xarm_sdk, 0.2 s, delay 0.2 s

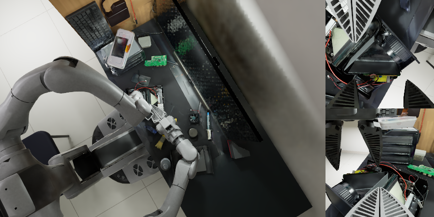R 490 91 81, -13 90 -42, 99 15 1, 0. L 419 169 97, -9 29 -95, -95 -32 -1, 94. Camera 479 -58 1309, 5 9 -99, 86 -51 0
right.set_servo_cartesian([489.8, 91.2, 81.2, 178.1, -65.0, 100.5])
right.set_gripper_position(0)
left.set_servo_cartesian([418.8, 169.4, 97.3, -179.5, 18.0, -71.0])
left.set_gripper_position(663)

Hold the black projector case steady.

right.set_servo_cartesian([487.5, 89.9, 76.5, 179.6, -64.5, 99.2])
left.set_servo_cartesian([418.2, 169.5, 91.8, -179.6, 17.5, -71.6])
left.set_gripper_position(664)
